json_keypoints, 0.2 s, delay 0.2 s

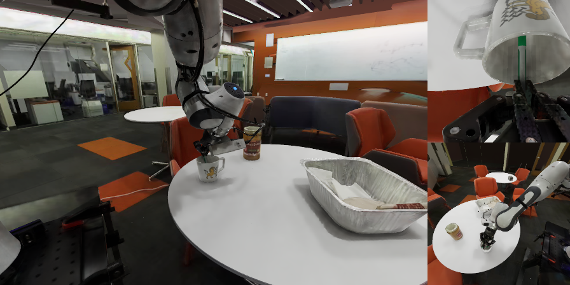R 598 287 107, 3 63 -78, -100 4 0, 9. Camera 214 -420 422, 49 81 -32, 85 -53 -3
{"arm": {"points": [594.5, 211.4, 200.4, 612.2, 286.1, 107.1, 583.0, 287.2, 106.9]}}

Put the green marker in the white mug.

{"arm": {"points": [592.8, 210.6, 199.0, 630.4, 284.7, 105.4, 559.1, 287.3, 105.9]}}
